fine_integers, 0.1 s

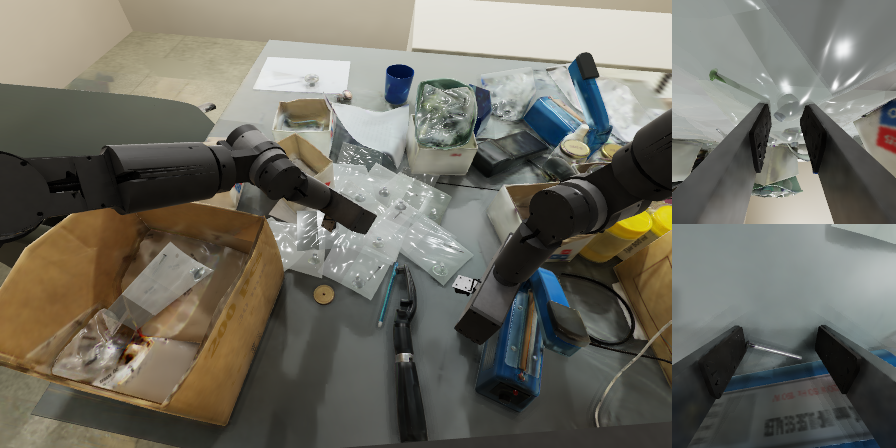R 345 -271 13, -2 -4 -100, 75 -66 1, 61. L 592 -72 27, 44 -40 -81, 67 74 0, 23. Base. Head -3 54. Camera 153 -8 585, 59 -4 -81, -7 -100 0
34540,-27106,1287,28359,12894,-457,6122,59175,-7181,2741,9159,23668,-2996,2339,0,0,0,-595,9489

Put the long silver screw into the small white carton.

34298,-27079,1287,28354,12950,-540,6156,59175,-7181,2742,9159,23668,-2996,0,0,0,1,-583,9483
